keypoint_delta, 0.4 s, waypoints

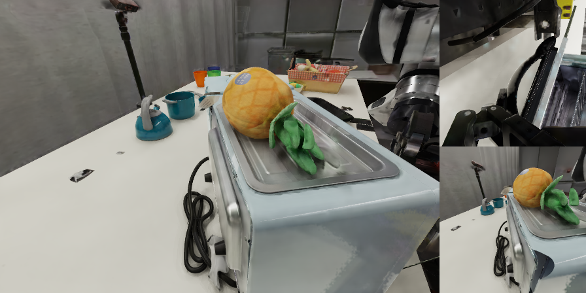R 299 259 294, -52 52 -68, -30 -85 -42, 87. Camera 336, -2 51 86, 100 4 0

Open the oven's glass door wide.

R509503499506505501499499498
